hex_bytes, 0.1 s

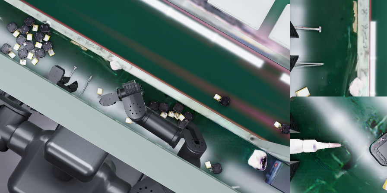R -53 1492 91, 7 100 2, -30 0 95, 47. L -334 1400 130, 18 93 32, 86 0 -50, 28. Camera 1507, 0 100 5, 100 0 0

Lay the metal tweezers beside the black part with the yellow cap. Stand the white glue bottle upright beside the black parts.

8188037F57FB7377FB8CA7FC805800800800800BB4
